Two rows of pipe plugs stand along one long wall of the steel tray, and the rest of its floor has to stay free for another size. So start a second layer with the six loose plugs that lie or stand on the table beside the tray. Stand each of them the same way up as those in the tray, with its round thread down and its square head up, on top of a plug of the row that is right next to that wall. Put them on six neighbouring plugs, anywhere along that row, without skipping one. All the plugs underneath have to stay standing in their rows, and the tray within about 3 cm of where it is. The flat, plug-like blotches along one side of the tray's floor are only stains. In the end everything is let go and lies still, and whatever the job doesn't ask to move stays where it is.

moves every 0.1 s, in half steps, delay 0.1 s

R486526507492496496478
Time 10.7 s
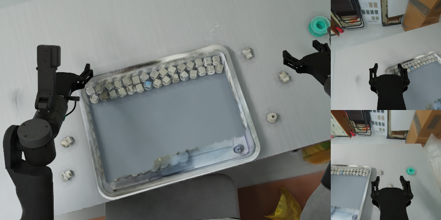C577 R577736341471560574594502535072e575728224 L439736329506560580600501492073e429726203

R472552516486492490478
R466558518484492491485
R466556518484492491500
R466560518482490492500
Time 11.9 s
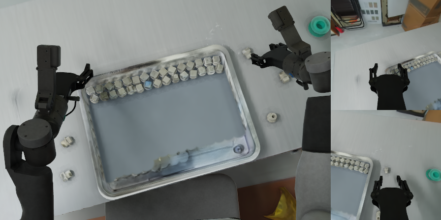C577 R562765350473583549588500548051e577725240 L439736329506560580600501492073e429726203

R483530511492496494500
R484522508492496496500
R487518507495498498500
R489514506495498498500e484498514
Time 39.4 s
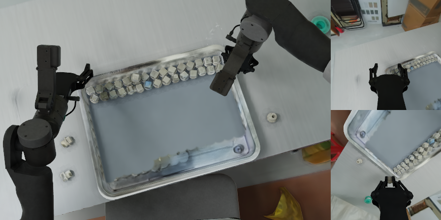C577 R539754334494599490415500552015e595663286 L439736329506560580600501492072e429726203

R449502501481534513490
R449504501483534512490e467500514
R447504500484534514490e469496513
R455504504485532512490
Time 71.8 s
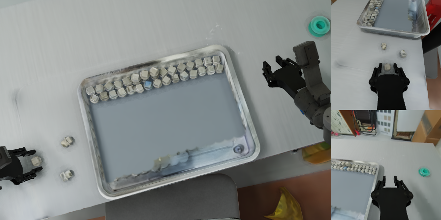C577 R563748337466558574591501541029e631667237 L411777275569564534545500411030e386687193

L498500501500500500470
L500500500500500500485
L500500500500500500485
L500500500500500500485
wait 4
L509472507
L519442517
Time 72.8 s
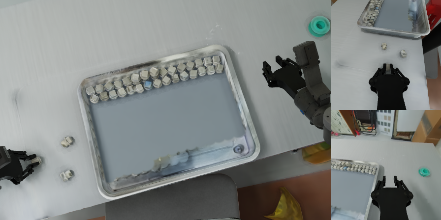C577 R563748337466558574591501541029e631667237 L411776276568564534545499411015e385685193

L537430538503504501490
L554436549500506500490
L557450554502506499490
L553464553503506501490
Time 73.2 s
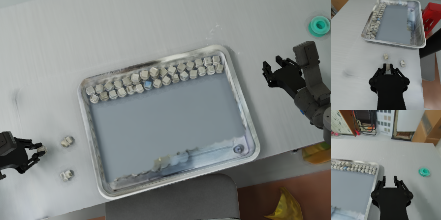C577 R563748337466558574591501541029e631667237 L418765283569564533544499410015e383681194

L548476546500506500490
L550476550502506499490
L553480553502506499490
L552482549502506499490
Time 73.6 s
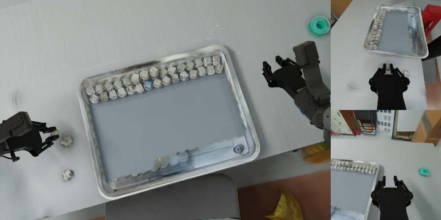C577 R563748337466558574591501541029e631667237 L428761292570565530540499408015e383684200

L552484551
L556488554502504499490
L554490551504506499490
L553490553504506499490
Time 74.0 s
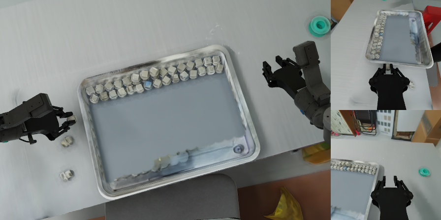C577 R563748337466558574591501541029e631667237 L440758303571565528537500407015e386693208

L553494553
L553494553502504499490
L552496551502506499490e519520559
L553496553e520516563
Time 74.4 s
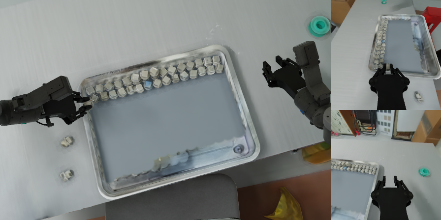C577 R563748337466558574591501541029e631667237 L450758313572564526534500406015e391700218

L550496550500504500490
L550502550500506500490
L550508550
L547508547501504497490
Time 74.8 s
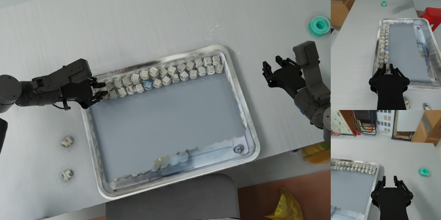C577 R563748337466558574591501541029e631667237 L460759322572565524531500405015e396704228

L530504532
L521512522e511498530
L519520517e508496527
L518522515499502503490
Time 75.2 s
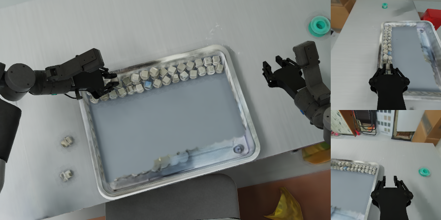C577 R563748337466558574591501541029e631667237 L465762327573564523530500405015e400705235

L515514514
L511510513
L510510509502502499490
L510510509
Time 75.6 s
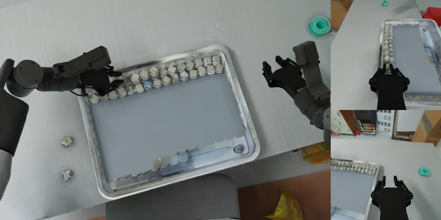C577 R563748337466558574591501541029e631667237 L467764329573565522529500404015e402706238

L510510509
L510510509
L507506508e501492515
L503502503e497492510
